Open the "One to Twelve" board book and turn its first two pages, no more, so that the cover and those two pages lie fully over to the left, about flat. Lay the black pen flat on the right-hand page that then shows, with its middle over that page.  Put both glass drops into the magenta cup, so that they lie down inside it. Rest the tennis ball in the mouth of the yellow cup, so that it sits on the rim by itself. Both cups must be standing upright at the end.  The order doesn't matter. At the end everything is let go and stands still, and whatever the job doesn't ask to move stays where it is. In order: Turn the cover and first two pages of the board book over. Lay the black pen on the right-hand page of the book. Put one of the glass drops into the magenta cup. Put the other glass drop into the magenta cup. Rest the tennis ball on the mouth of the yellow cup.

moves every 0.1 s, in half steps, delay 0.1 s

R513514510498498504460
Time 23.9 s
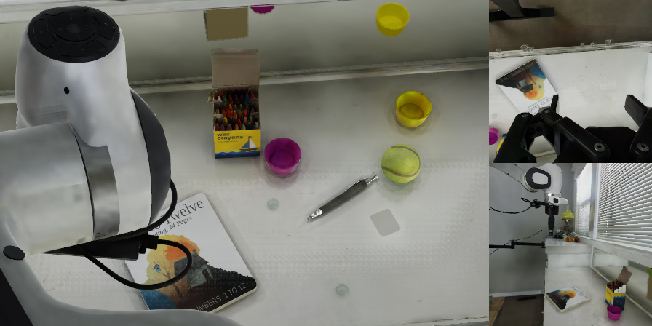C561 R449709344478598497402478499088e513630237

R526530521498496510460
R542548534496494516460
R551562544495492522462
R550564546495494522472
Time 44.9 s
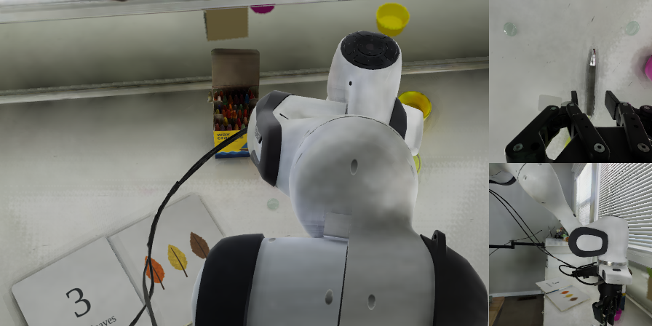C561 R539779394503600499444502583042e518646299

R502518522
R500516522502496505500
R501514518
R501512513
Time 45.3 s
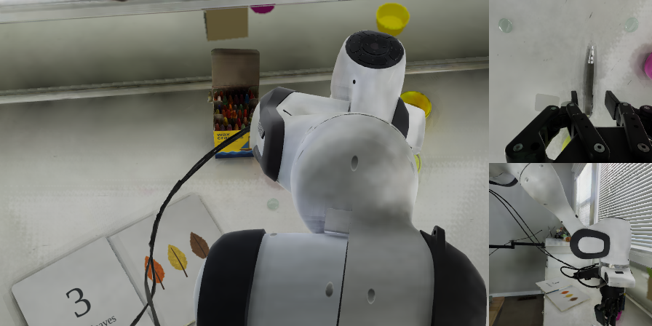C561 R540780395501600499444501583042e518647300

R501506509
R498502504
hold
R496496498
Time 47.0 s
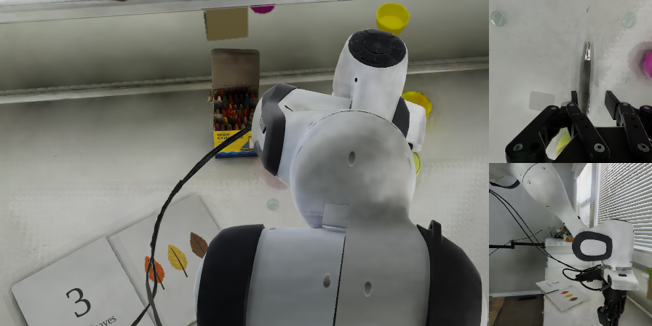C561 R540781397500600500443500582042e518649302

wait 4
R502506501
R504512502
R504514502
R506518502
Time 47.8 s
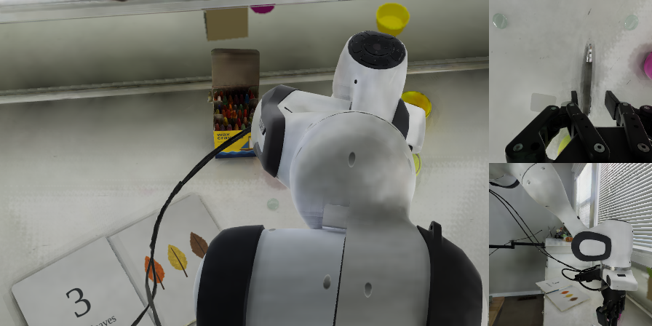C561 R540781396500600500443500582042e518648301

R505522504
R507522505
R506526507
R506530507
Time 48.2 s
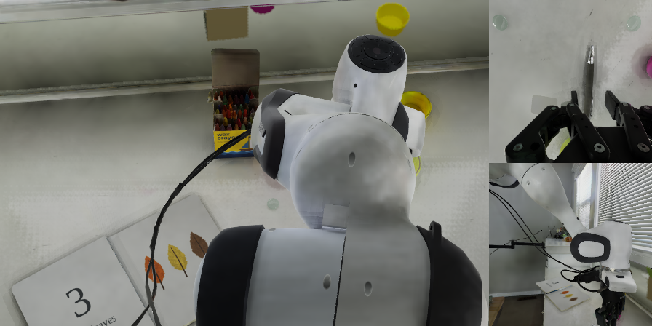C561 R539782396500600500443500582042e518648302

R507528509
R507530509
R507530509
R506532511
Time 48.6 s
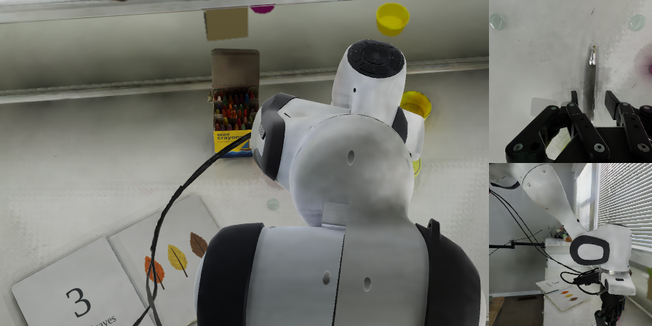C561 R540784395500600500443500582042e518649302

R504534510
R504534510
R504534510
R504534510
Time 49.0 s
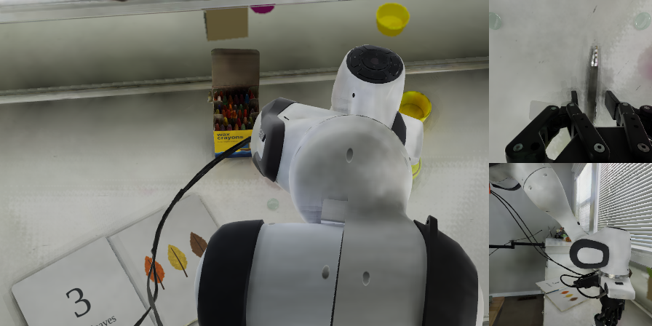C561 R540787395501600500444500583042e518650304

R504532512
R504532512
R504532512
R504538512
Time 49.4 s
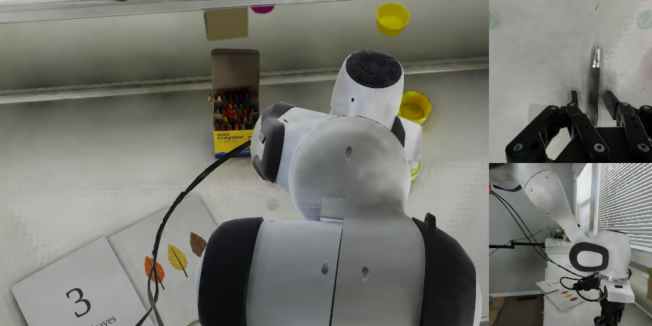C561 R540789395501600500444500583042e518651305

R500500500500500500500
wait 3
R500500500500500500460
R500498500500500500460
R501498498500500500462
R501500498500500500472
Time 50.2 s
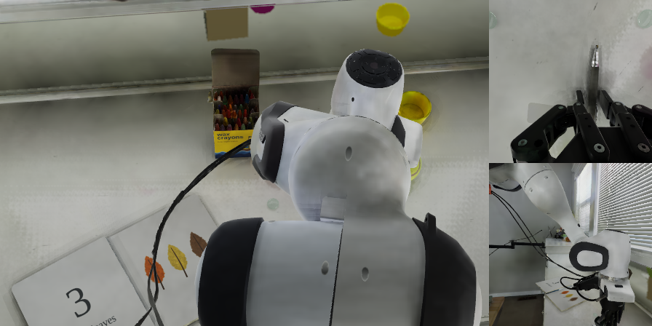C561 R540788395501600500444500583024e518651304

R493482495500500500482
R488464493500500500488
R464444483500496500488
R440430472498492499488
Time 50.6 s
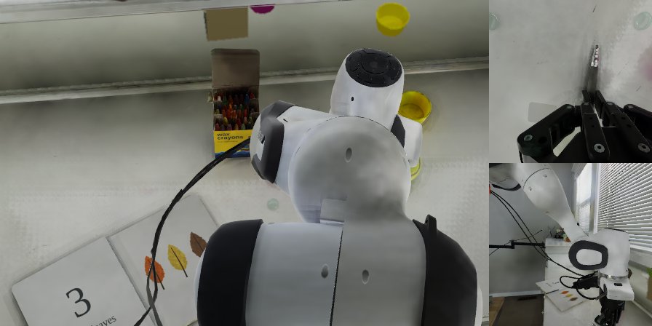C561 R539787395500600501444499583013e518650303

R427434462496478498490
R424444454496464498490
R427458451497454497490
R433468451497446497490
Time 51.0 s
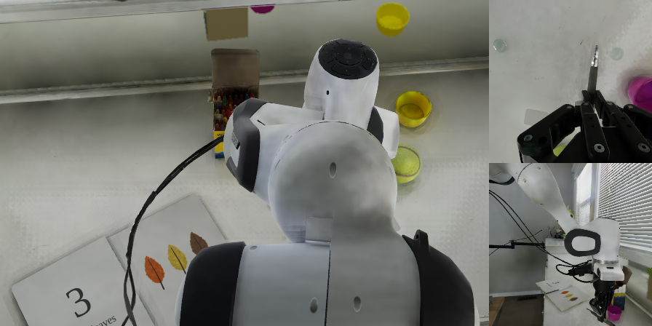C561 R528778392499600502436498577013e515644296

R437474453497444497490
R438478456497442497490
R437480457497442497490
R435482459498442495490
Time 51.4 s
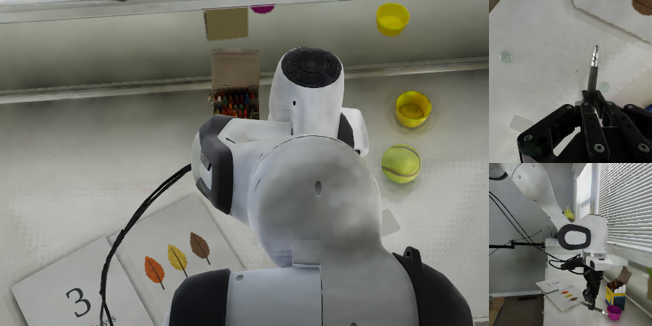C561 R516775386499600501419498558013e513640290

R434486460500440496490
R433488462500440496490
R435490463500440496490
R436492466502442496490
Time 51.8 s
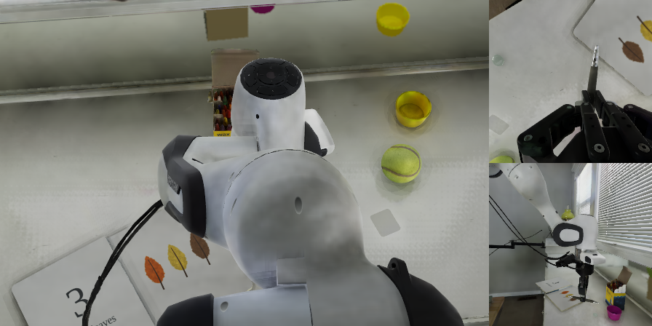C561 R505774380499600499406499534013e511638286

R437496468502442496490
R437500470503440497490
R438504473503440497490
R437508474503440497490
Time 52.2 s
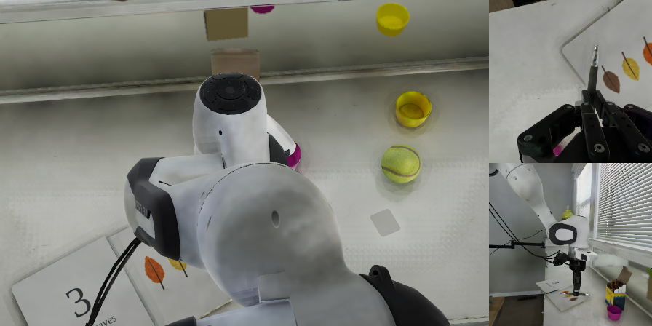C561 R494774374498600499400498508013e509637283

R436516476504446495490
R440518478504454495490
R450518484503462497490
R464524492503474497490
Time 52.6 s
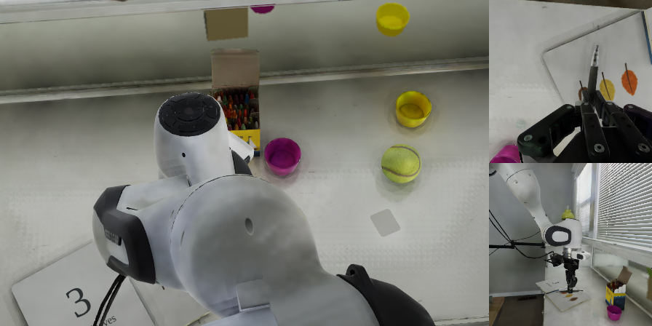C561 R484777369499600499401499486013e507636282

R478528502503484497490
R486532507503490497490
R487534510503492497490
R488532513503494497490
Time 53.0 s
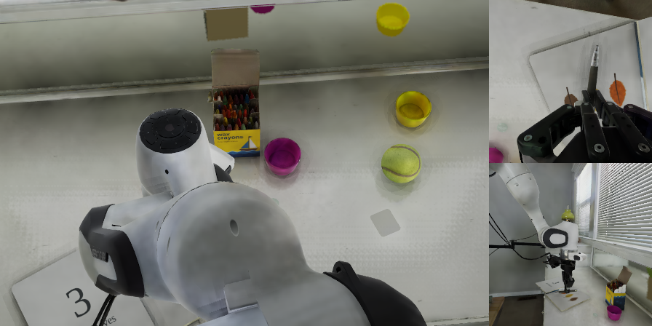C561 R479780366499600499403499478013e506637283

R488528513503494497490
R488526513
R487524512
R487524512
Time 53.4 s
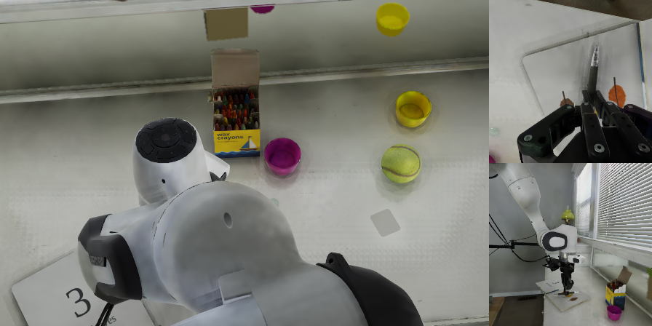C561 R478783365499600499403499476013e505638285

R490518513
R492514514
R495510517
R495508517
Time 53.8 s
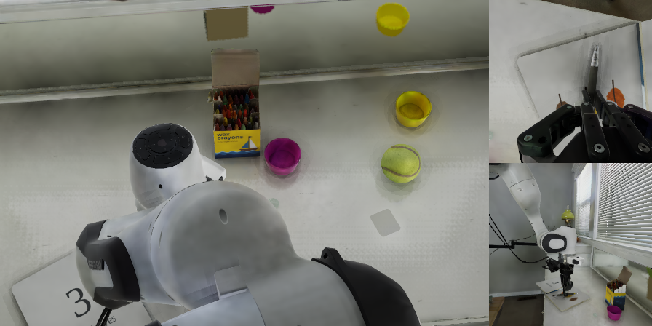C561 R477785365499600499403499475013e504638286

R495506517
R495506517
R496506516
R497506514
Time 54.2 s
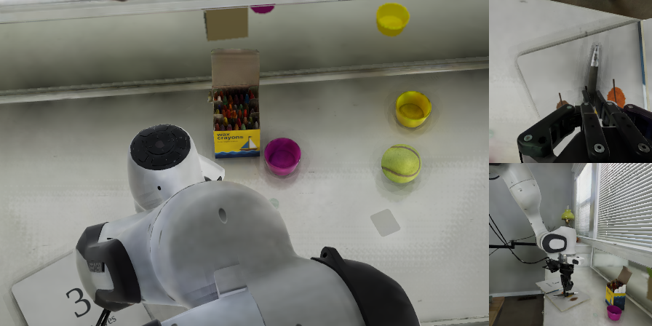C561 R476785365500600500403500475013e504639286

R497504512
R499502508
R500500504
hold
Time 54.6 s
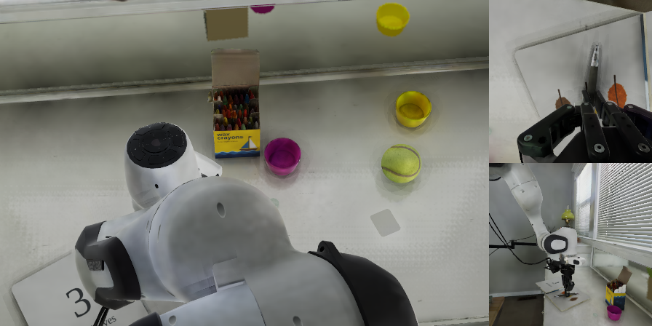C561 R476786367500600501403501475013e504639288

hold
R503498497
R503498497
R503498497
R503498497
R503498497
R503498497
R502498496
R502498496
R500498496
R500498496
R502498496
R502498496
R502498496
R502498496498500499524
R502498496498500499524
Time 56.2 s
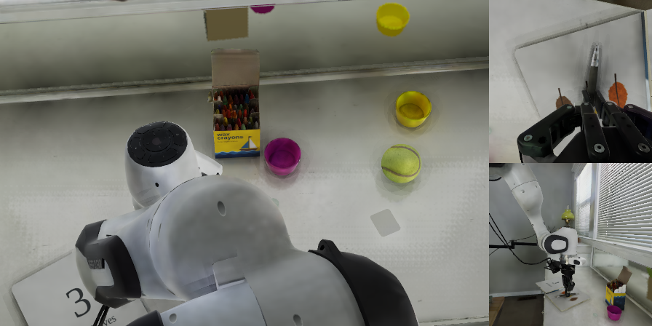C561 R476786367500600500403500475013e504640288

R501498498500500500523
R500496500500500500514
hold
hold
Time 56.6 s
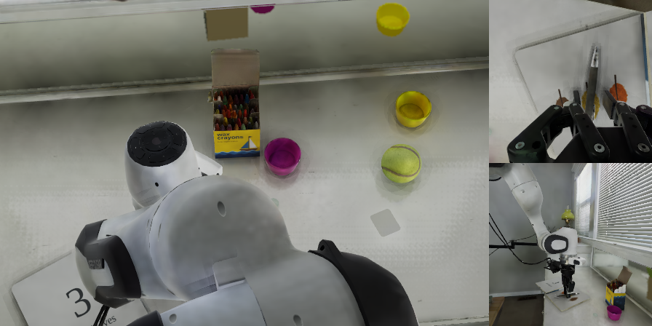C561 R476786367501600500403501475037e504640288

hold
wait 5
R506484502
R509466506
R531448524499496502508
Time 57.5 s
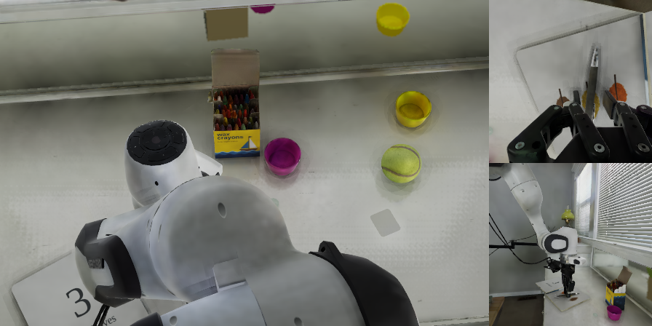C561 R476785367501600500403501475037e504639287

R551436540499492502508
R566442555501490503506
R571456563501488503500
R566472561498490504500
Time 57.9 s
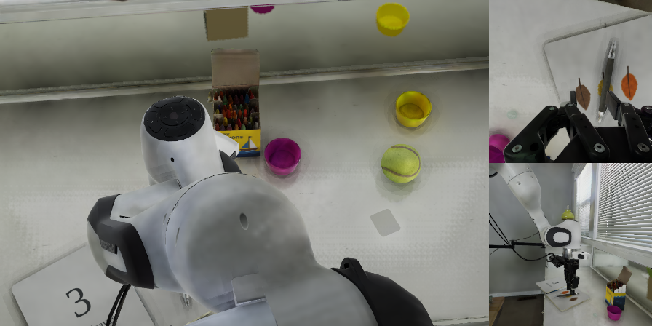C561 R484777371502600500404502473045e507637284

R564488560498488504500
R564498565498488506500
R558508564498488506500
R560520570498490506500
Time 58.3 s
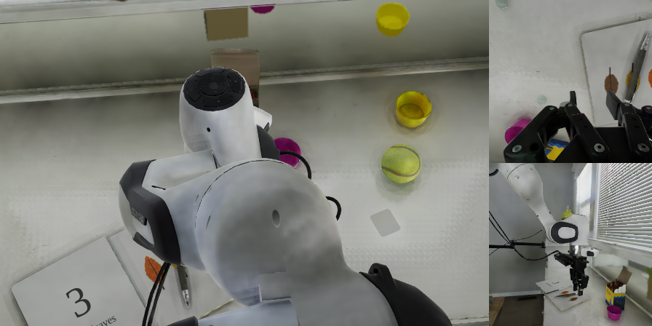C561 R496772378503600501405503468046e510637284

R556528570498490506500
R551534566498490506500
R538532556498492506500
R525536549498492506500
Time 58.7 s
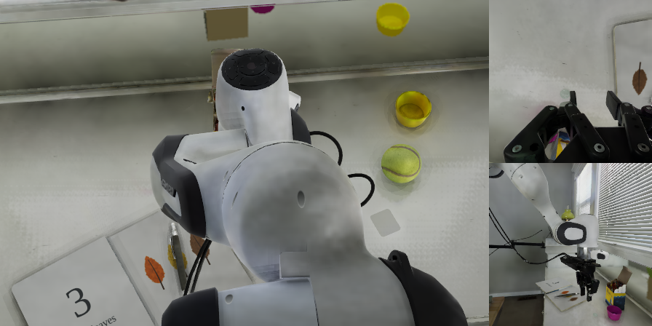C561 R506774385502600501407503464046e512639289

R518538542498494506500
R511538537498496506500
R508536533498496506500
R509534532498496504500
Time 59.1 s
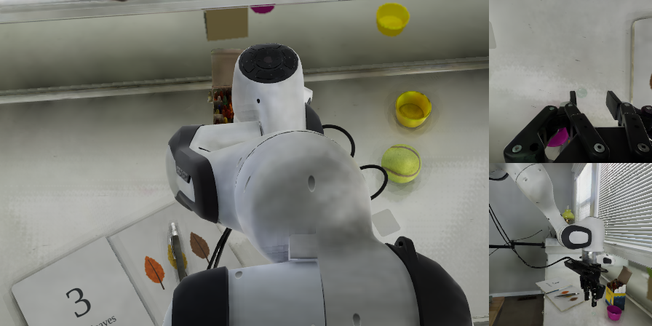C561 R510777388502600500407502462046e513642293

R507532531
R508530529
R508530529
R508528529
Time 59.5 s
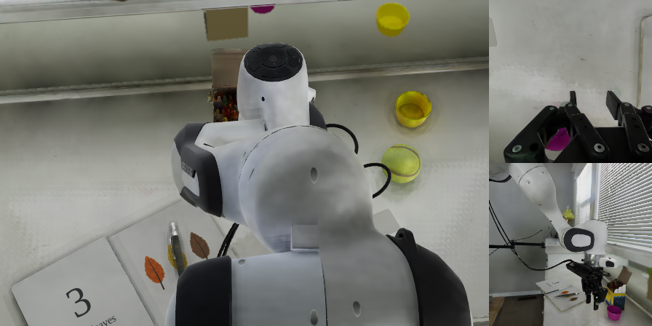C561 R511779390502600499408502462046e514643295

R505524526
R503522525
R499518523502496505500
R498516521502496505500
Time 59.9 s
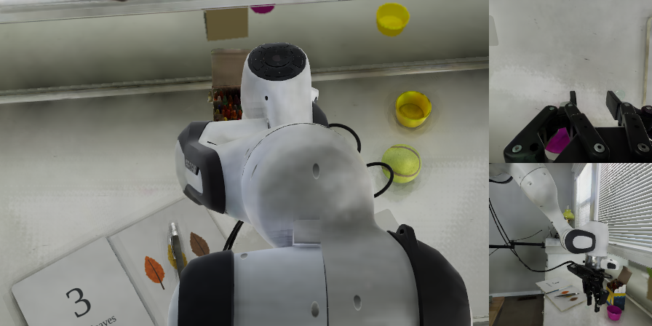C561 R512780391502600499408502462046e514644297

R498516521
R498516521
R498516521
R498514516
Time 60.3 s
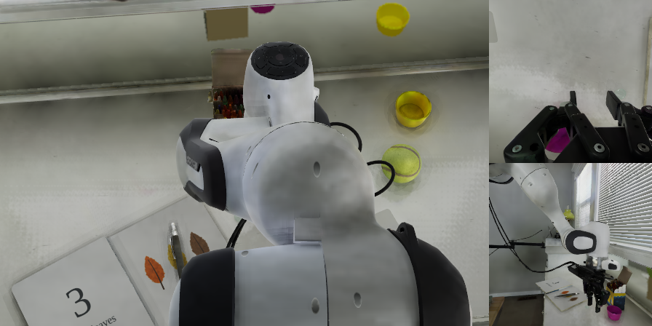C561 R512781392501600499408500461046e514645298

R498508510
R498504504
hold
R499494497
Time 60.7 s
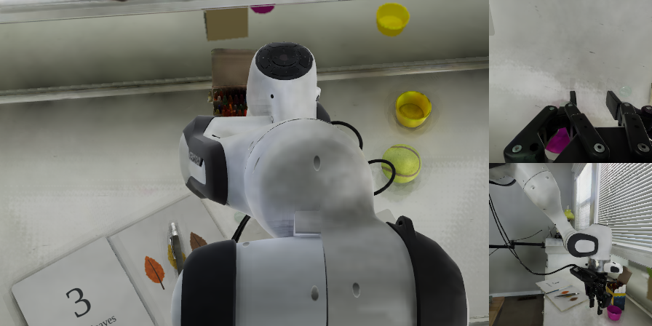C561 R512783394500600500408500460046e514647300

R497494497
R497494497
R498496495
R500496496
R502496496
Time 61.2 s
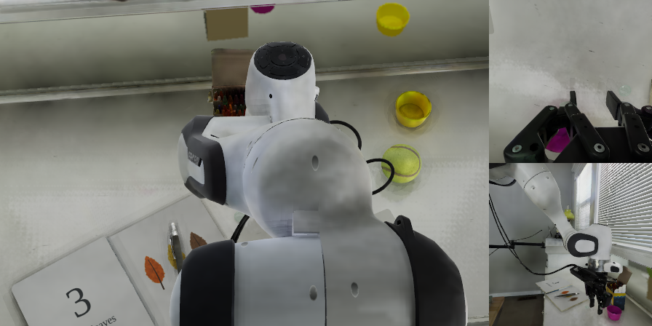C561 R512783394500600500408500460046e514647300

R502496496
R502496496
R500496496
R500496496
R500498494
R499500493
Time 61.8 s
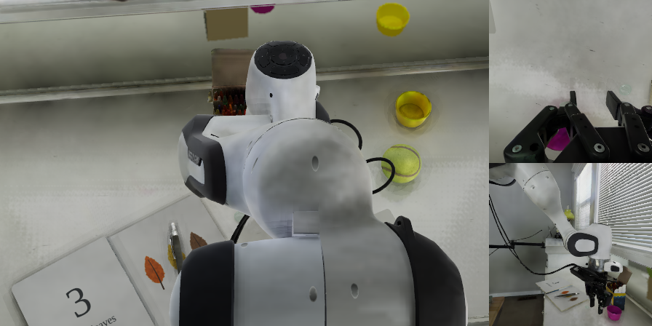C561 R512782394500600500408500460046e514646299

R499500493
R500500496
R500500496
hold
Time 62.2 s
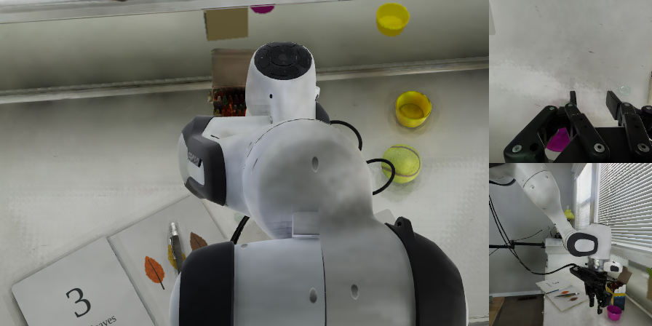C561 R512782393500600500408500460046e514646299

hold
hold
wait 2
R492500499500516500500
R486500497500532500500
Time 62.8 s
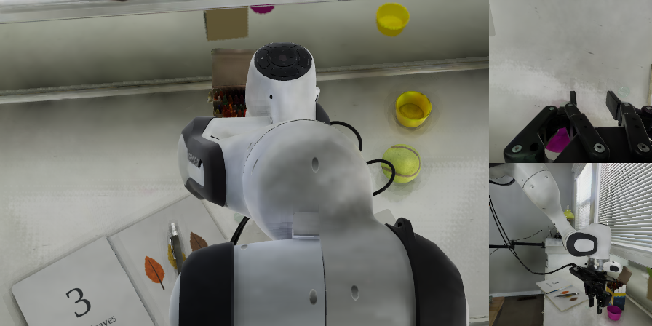C561 R512782393500600500408500461046e514646299

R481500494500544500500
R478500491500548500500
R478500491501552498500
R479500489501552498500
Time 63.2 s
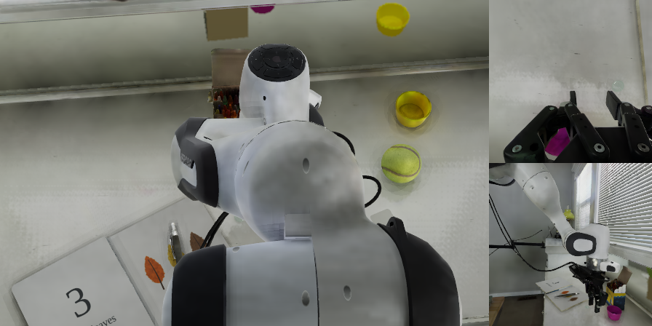C561 R509782392499600500402499479046e512646299

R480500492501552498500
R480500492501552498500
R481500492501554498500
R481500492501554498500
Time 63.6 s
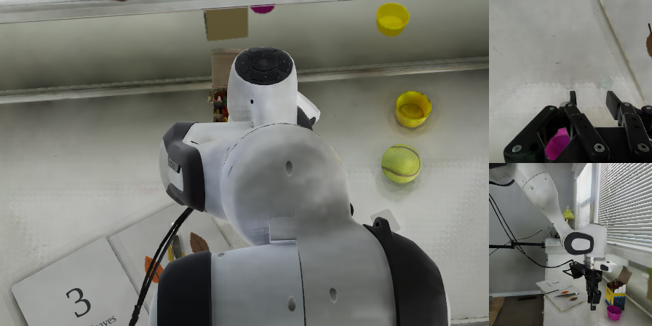C561 R506782391500600499400500505046e510645298

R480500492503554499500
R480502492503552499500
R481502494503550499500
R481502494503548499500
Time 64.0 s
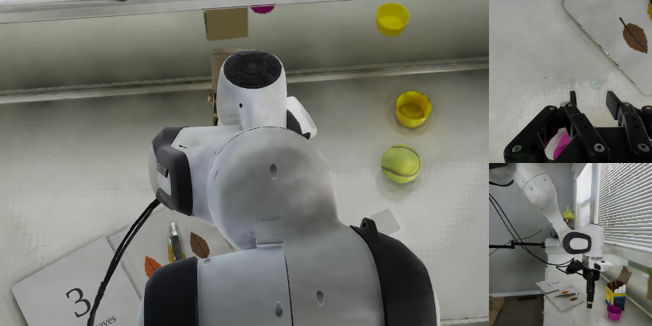C561 R502782389500600499405500531046e508645297

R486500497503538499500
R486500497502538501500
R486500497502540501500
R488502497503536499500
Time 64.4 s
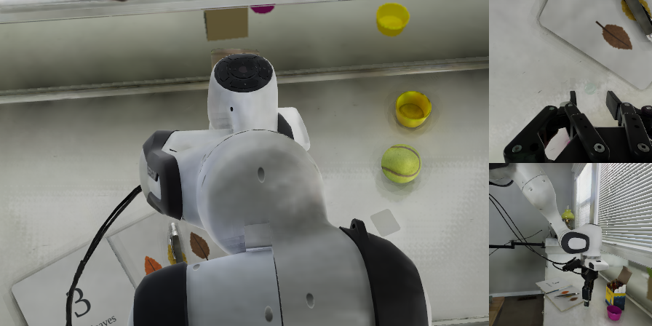C561 R500782388500600499413500549046e507644296

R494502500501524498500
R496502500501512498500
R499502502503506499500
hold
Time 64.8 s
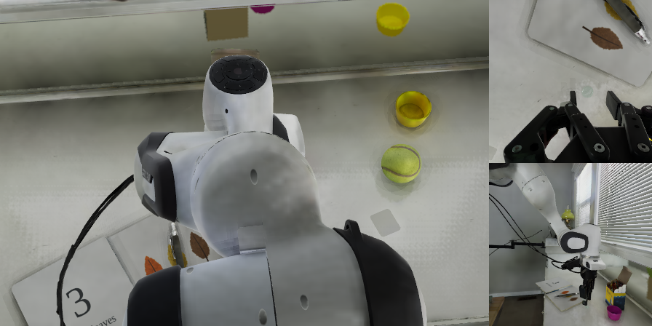C561 R498782387500600499419501559046e506644296

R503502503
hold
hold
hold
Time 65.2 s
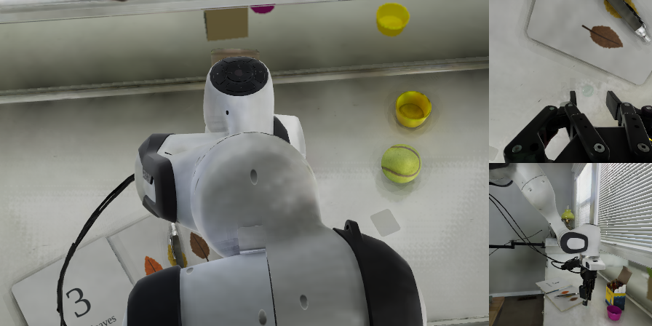C561 R499782388500600500420500560046e506644296

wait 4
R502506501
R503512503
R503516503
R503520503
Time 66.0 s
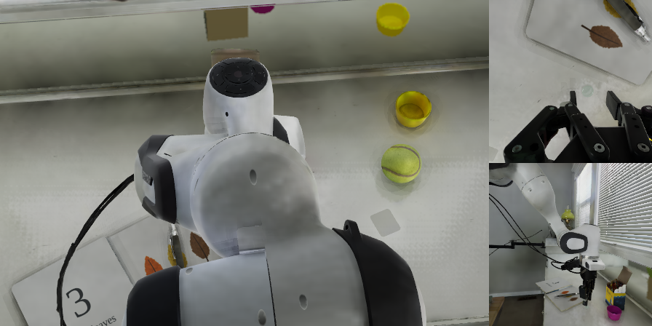C561 R498783388500600500420500560046e506644296

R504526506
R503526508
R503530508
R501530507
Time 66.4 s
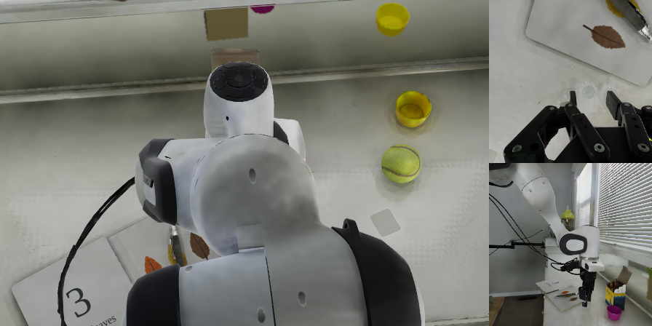C561 R499784387500600500420500560046e505644296

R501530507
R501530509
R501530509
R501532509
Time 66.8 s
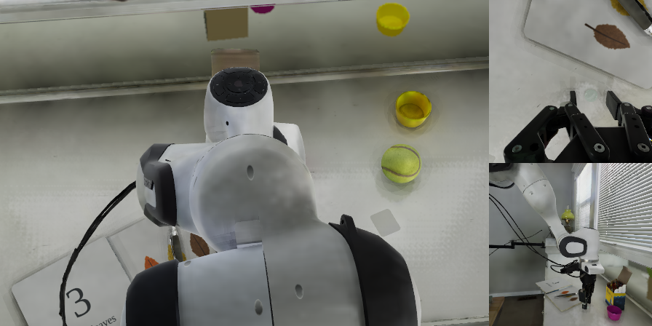C561 R499787387501600500420500560046e505645298

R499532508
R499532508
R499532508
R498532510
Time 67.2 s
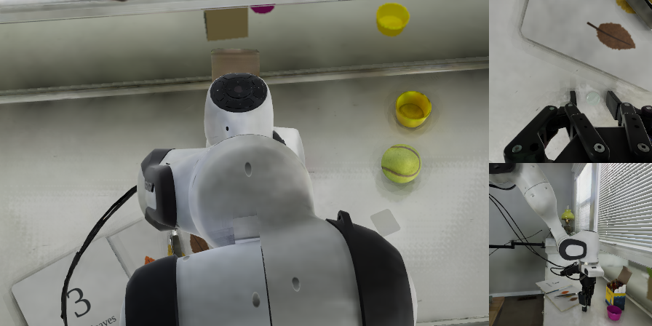C561 R499789387501600501420500560046e505646299

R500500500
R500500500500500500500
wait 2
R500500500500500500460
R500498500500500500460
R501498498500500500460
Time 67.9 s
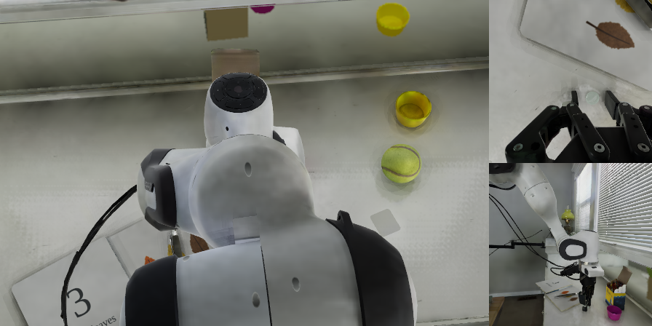C561 R499789388501600501420500560037e505646299

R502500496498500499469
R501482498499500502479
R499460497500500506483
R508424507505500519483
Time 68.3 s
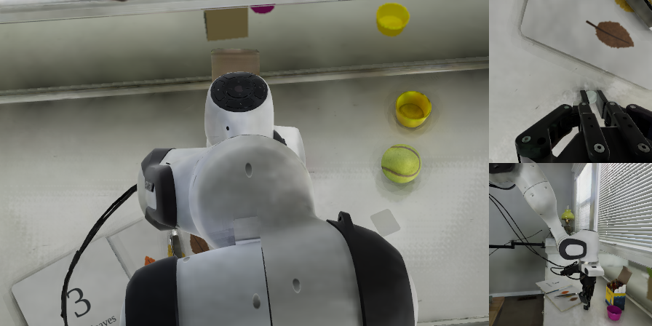C561 R499788388501600502420500560018e505646298

R514394514507500531483
R533396531508496538490
R548410541508494538490
R551432551507492535490
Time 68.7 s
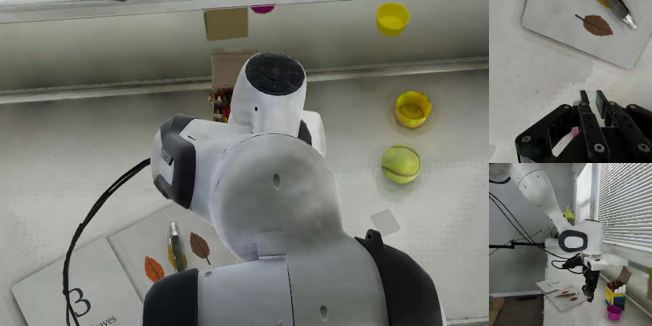C561 R501778391491599506422489562018e509642293

R547466564507492535490
R541490575507492535490
R535508579508492533490
R526518573506492528490
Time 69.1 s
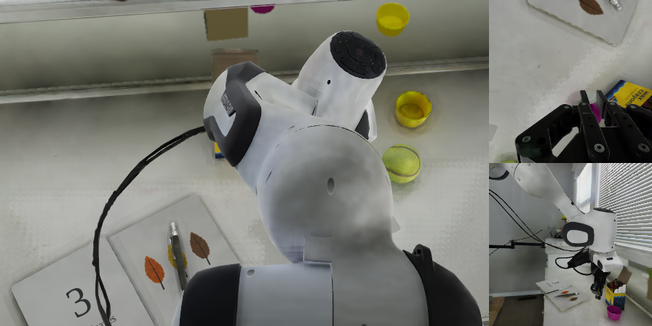C561 R511769398473596511426472561018e515642292

R514530566506492522490
R502532559505492519490
R494532552504492517490
R495528545503492514490
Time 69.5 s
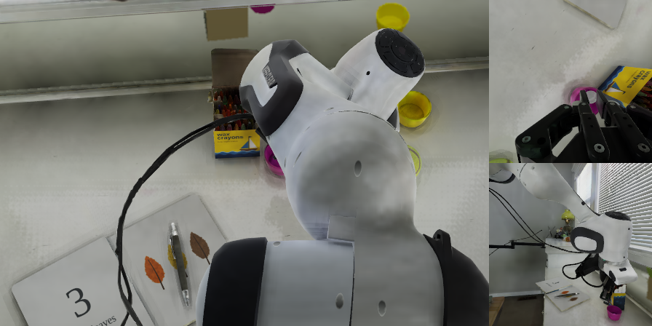C561 R515772404465593513428465560018e519646298

R496524542504492512490
R498520538504494512490
R497518535504494512490
R497516533504494512490
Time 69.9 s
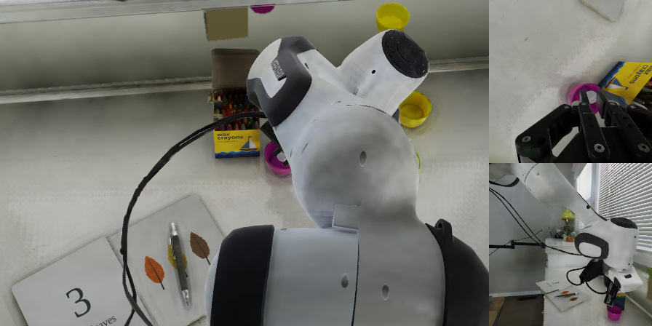C561 R515775408463592514429462560018e520649302

R498516532504494512490
R498512527502494512490
R497510524503494510490
R494506521503494510490
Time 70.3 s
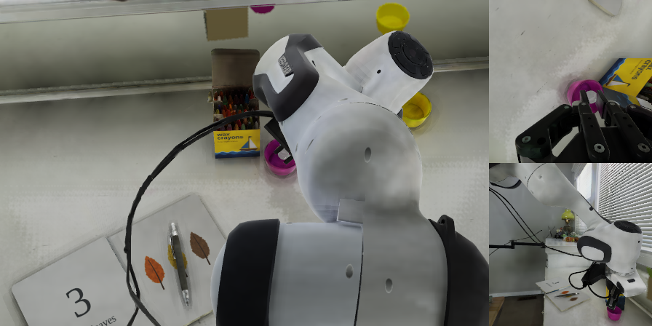C561 R516777409461591514430461559018e521651304

R492504519503494508490
R493502517503494508490
R493502517501494507490
R497502514501494507490
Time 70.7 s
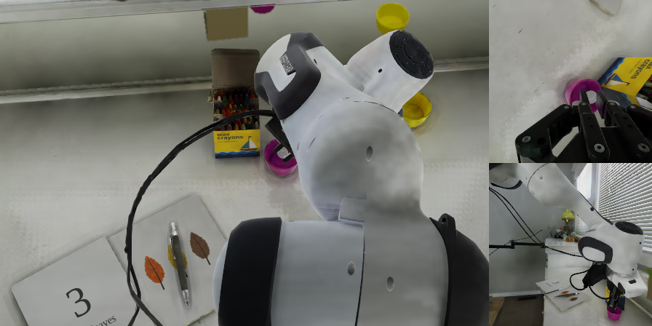C561 R515777410460590514430459558018e522652305

R500504511
R500504506
R499502502
hold
